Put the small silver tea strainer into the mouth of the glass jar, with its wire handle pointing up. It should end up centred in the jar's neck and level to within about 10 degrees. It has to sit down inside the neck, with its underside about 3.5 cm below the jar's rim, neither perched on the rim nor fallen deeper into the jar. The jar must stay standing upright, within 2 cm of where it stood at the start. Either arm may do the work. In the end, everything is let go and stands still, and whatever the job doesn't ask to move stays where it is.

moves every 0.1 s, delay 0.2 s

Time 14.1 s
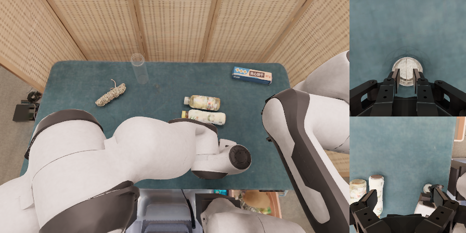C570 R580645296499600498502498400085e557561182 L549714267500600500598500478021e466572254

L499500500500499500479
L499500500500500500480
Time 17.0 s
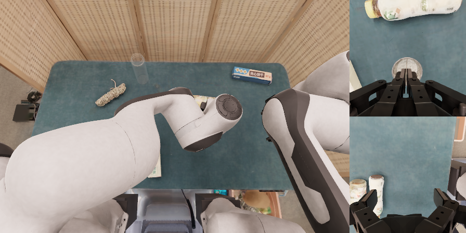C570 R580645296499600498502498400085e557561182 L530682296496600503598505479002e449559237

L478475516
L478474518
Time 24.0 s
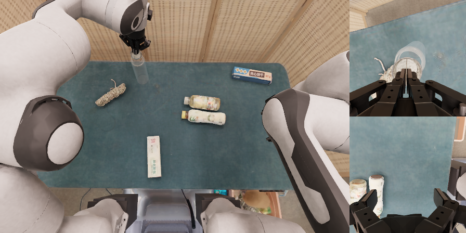C570 R580645296499600498502498400085e557561182 L458662386483599503596517479002e435576271

L498512503
L499514503
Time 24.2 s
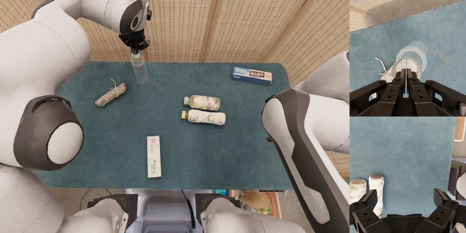C570 R580645296499600498502498400085e557561182 L457662386483599503596517479002e435576271

L500515503
L500516502
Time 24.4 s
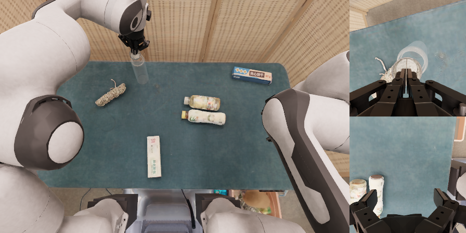C570 R580645296499600498502498400085e557561182 L457663386483599503596517479002e435576272

L500514502
L500512501
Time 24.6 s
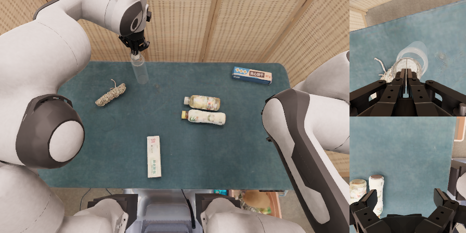C570 R580645296499600498502498400085e557561182 L457665386484599503596517479002e435577272

L499509501
L499507501
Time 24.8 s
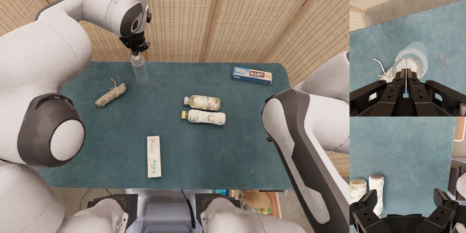C570 R580645296499600498502498400085e557561182 L457666386484599503596516479002e435577272

L499506501
L499505501
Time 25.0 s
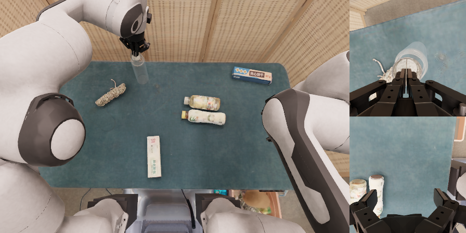C570 R580645296499600498502498400085e557561182 L457666386484599503596516479002e435577273

L500505500
L499505500
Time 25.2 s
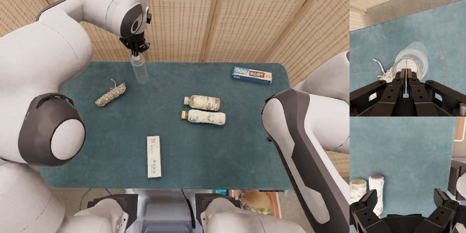C570 R580645296499600498502498400085e557561182 L457666387484599503596516479002e435577273

L499504500
L499502500
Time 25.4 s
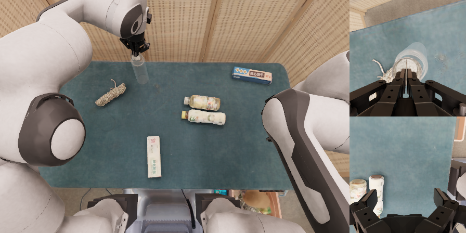C570 R580645296499600498502498400085e557561182 L457667387484599503596516479002e435577273

hold
hold
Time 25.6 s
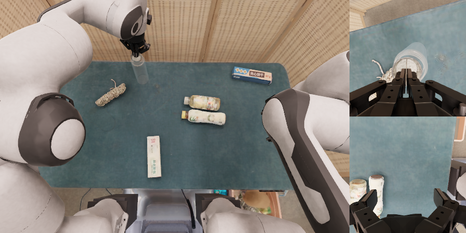C570 R580645296499600498502498400085e557561182 L457668387484599503596516478002e435577273

hold
hold
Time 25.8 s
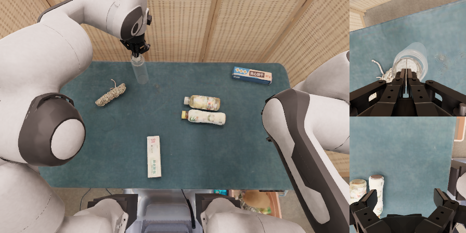C570 R580645296499600498502498400085e557561182 L457668387484599503596516478002e435577273

hold
hold
L499498500
L499498500
L499499500
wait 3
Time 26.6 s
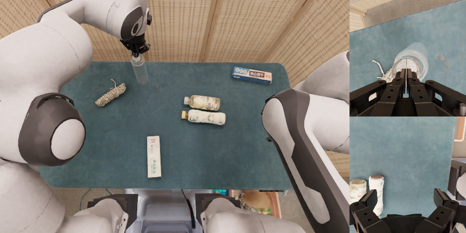C570 R580645296499600498502498400085e557561182 L457668387484599504596517478002e435577273

L500501500
L500503500
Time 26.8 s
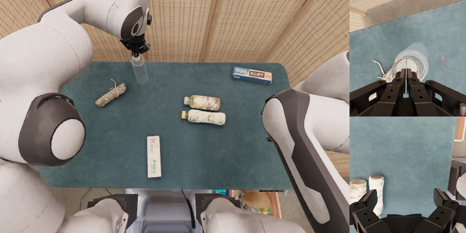C570 R580645296499600498502498400085e557561182 L457668387484599504596517478002e435577273

L500505500
L501506500
L502508499
L502510499
L502512500499500498497
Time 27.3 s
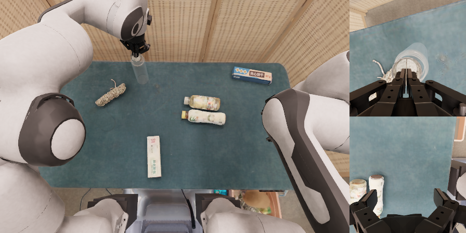C570 R580645296499600498502498400085e557561182 L457668387483599504596517479002e435577273

L501513500499500496497
L500513501498500492497
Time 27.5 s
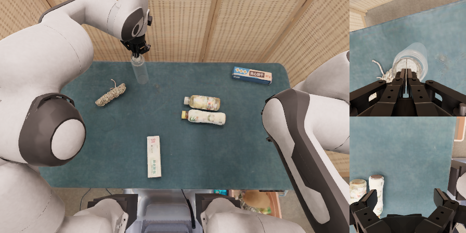C570 R580645296499600498502498400085e557561182 L457669386483599504596517479002e435577273

L499514501497500489497
L500513500496500486497
